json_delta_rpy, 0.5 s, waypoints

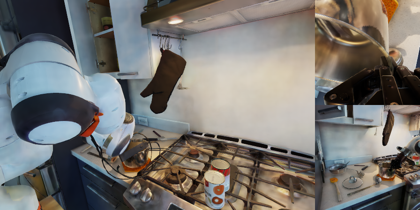R 464 103 111, 27 56 -78, -95 27 -14, 7. Camera -9 -575 573, 75 61 -25, 61 -79 -9

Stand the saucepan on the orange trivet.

{"arm": {"position": {"x": 6.8, "y": -0.5, "z": -1.8}, "rotation": {"roll": -1.0, "pitch": 0.5, "yaw": 1.5}, "grip": 0.00}}
